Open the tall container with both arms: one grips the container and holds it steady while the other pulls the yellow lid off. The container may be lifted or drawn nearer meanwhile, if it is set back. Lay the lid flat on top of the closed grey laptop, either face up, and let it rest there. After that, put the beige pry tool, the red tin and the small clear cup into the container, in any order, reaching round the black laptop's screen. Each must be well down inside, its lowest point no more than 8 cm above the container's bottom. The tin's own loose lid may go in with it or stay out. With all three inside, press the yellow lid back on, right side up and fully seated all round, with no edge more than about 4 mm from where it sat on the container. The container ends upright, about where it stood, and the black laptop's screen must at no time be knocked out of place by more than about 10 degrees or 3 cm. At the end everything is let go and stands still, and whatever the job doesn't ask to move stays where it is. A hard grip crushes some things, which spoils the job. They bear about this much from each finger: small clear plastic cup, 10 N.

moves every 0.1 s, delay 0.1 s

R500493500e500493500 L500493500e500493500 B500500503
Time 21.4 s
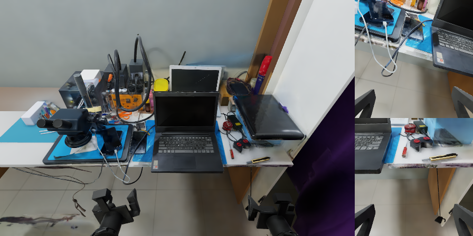C540 R574653324503534594600500497089e563644164 L450652325500534594595471510090e472643168 E500540

R500486500e501486500 L499489498e501485499
R500480501e501480501 L499482498e502479499
R500477501e500478501 L499479499e501477500
R500477500e500477500 L500479499e501476500
R499477500e500477500 L500479499e501476499
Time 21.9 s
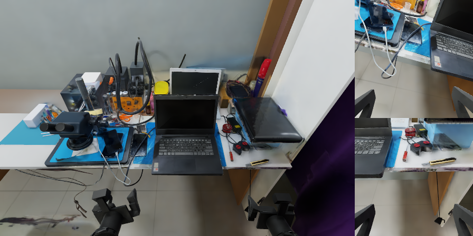C540 R580653326502534594600500498089e570644167 L456652326500534594595471511090e479643169 E500540

R500477500e500477500 L499479499e501476499
R500477500e500477500 L499478499e501476499
R500477500e500477500 L499478499e501476499
R500477500e501477500 L500478499e501476499
R500477500e501477500 L500478499e500476499
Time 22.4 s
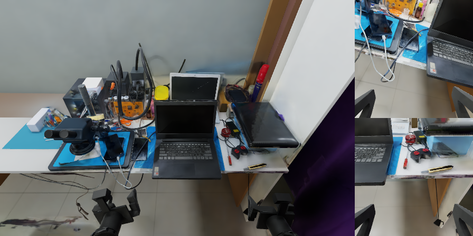C540 R581654326502534594600500498089e571645167 L457653327500534594595471511090e479644170 E500540

R500477500e500477500 L500478499e500476499
R499477500e500477500 L499477499e500477500
R500477500e500477500 L499477500e501477500
R500477500e500477500 L500477500e501477500
R500477500e500477500 L500477500e500476500
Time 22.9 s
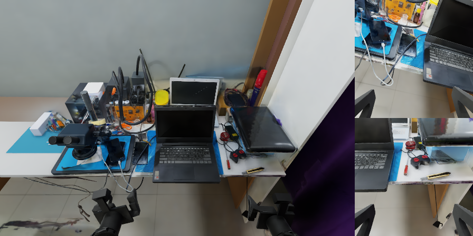C540 R581653331503534594600500497089e571644172 L457652332500534594595471510090e479643175 E500540

R500477500e500477500 L500478499e500476499
R500477500e500477500 L500478499e500476499
R500477500e500477500 L500478499e500476499
R500477500e500477500 L500477500e500476500
R500477500e500477500 L500477500e501476500
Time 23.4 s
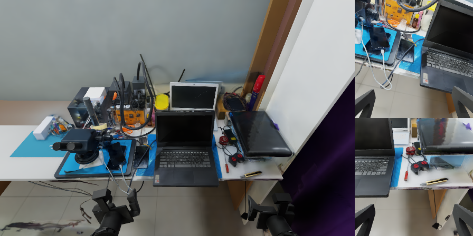C540 R576652323502534594600500497089e567643164 L452651324500534594595471511090e475642167 E500540

R500477500e500477500 L499477500e501477500
R500476500e500477500 L500477499e500477500
R500476500e500477500 L500477499e500476499
R500477500e500477500 L500477500e500476500
R500477500e500476500 L499477500e500476500
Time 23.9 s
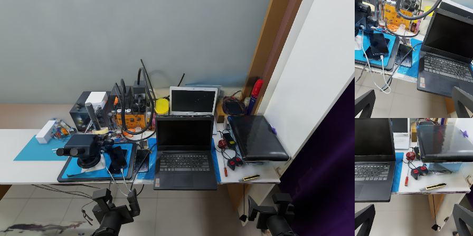C540 R579653326503534594600500497089e569644166 L455651327500534594595471510090e477643170 E500540

R500477500e500477500 L500477500e500477500
R500476500e500477500 L500477500e500477500
R500477500e500477500 L500477500e500477500
R500477500e500477500 L500477500e500476500
R500477500e500477500 L500477499e501476500
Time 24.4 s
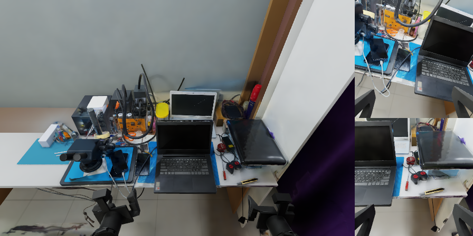C540 R579653327502534594600500497089e569644168 L455652329500534594595471510090e477644171 E500540

R500477500e500477500 L499477500e501476500
R500477500e501477500 L499477500e500477500
R500476500e500477500 L500477500e500477500
R500483500e500484500 L500484500e500483500
R500491500e500491500 L500491500e500490500
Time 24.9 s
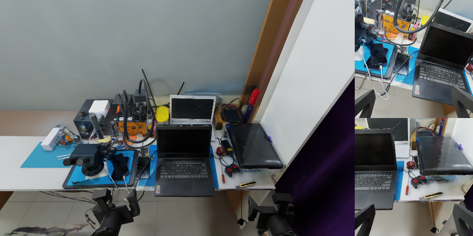C540 R578656322503534594600500497089e567647163 L454655324501534594595471510090e475646167 E500540

R500497500e500496500 L500496500e500496500
Re500498500 L500498500e500497500
Re500498500 L500498500e500498500
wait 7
R500498500
R500498500
R500498500
R500498500
R500498500
R500498500
hold
R500498500
R500498500
R500498500
R500498500
R500498500
R500498500
R500498500
R500498500
L500498500
hold
R500498500
R494499503500496496500 L508504504499504503500
R489499507500491491500 L517510508499508506500
R485500510500487487500 L522515511499512509482e448506504
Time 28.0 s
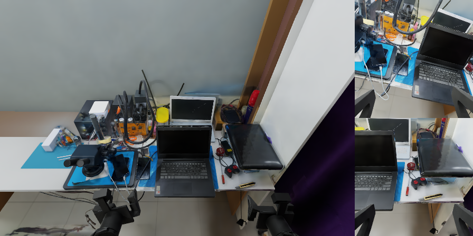C540 R580649326501534594600498500089e573640167 L459649328502534594596473508090e476640170 E500540

R486499512500486485500 L520515512499514511482e439507507
R483499514501483483500 L517514511499516513476e437506510
R478500515501481481500 L518515512498517514487e443505515
R478500517502479480500 L516512510498515513482e454503516
R478498517503479481500 L513508509499513511490
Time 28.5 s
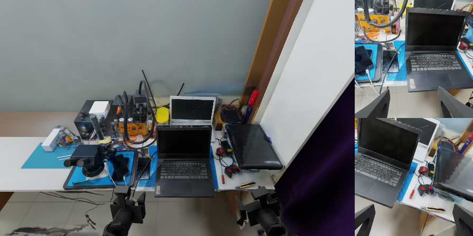C540 R571650331486536592594475524089e591641173 L469656332516537591598487488056e457642174 E500540

R488497513503486487500 L505503505500507506494
R487498514502485487500 L505505504499506505500
R480499515502481484500 L508505504499507505500
R472501517502476482500 L508504503499505504500
R481494522504477481500 L499500503
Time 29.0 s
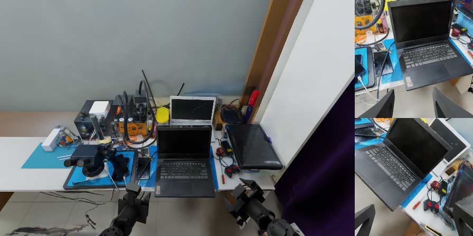C540 R557653337464542584568451554089e613638189 L475660334526541587596498472045e446643179 E500540

R483495522503479482500 L498498501
R488495515502486488500
R489495515502487489500
R492497510502490492500
R487500509501487489500
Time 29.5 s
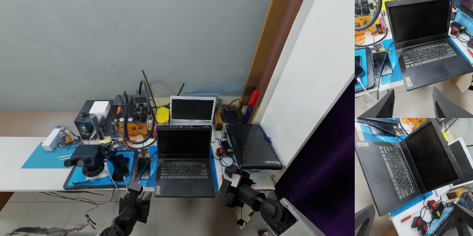C540 R550652344453548574540437567089e626634207 L475660335527542587596500471045e445643180 E500540

R495495511502491491500
R489497511501487489500
R494494512502491491500
R489497511501488488500
R494495511502491491500
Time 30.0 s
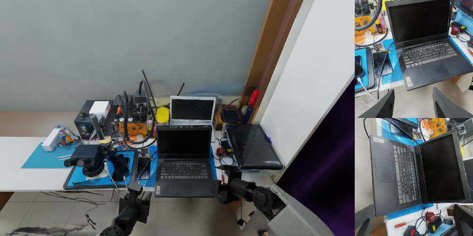C540 R543654347447558562512432573089e630630221 L475660335526542587596500471045e445643180 E500540

R489497511501488488500
R494495511502491491500
R489497512502486486500
R488495514503485485500
R489497511502487487500
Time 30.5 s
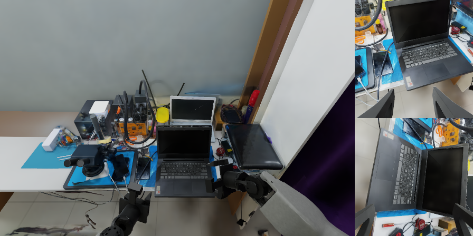C540 R537655349448568552484432572089e631627234 L475660335526542587596500471045e445643180 E500540

R489492516503485486500
R487494516503482482500
R481499514502478479500
R479492519504477480500
R481490520504476480500
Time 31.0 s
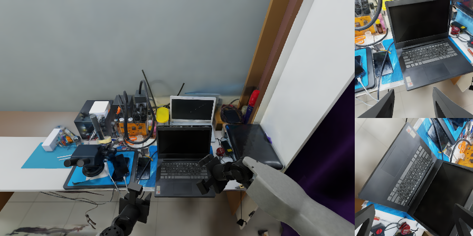C540 R531658353456581538445442560089e628622251 L475660335526542587596500471045e445643180 E500540

R482492519503477480500
R483493516503479483500
R484492514502481486500
R487493512501484488500
R490497510501486489500
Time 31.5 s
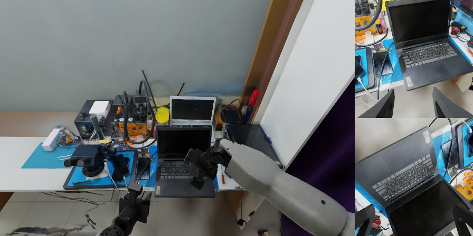C540 R523657359470592526413462532089e619617270 L475660335526542587596500471045e445643180 E500540

R492496509501488491500
R491495507501489492500
R494496505501494495500
R497496504
R500497501
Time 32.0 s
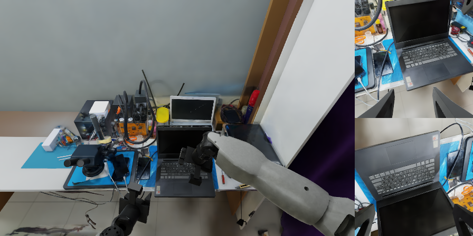C540 R520657362477595522405473517089e614613277 L475660335526542587596500471045e445643180 E500540

R502499501
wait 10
R500498500
R499498500
R499498500
hold
hold
hold
hold
hold
hold
hold
hold
B505501500
B510501500
B515502500
B518503500
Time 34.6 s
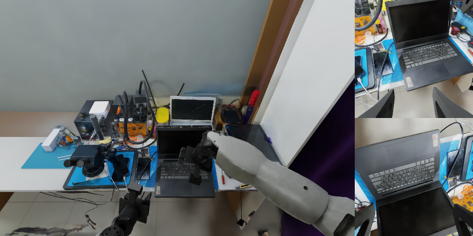C540 R520656362478595523405474516089e613613278 L475660335526542587596500471045e444643180 E500540

B519503500
B520504500
B520504500
B520504500
B520504501
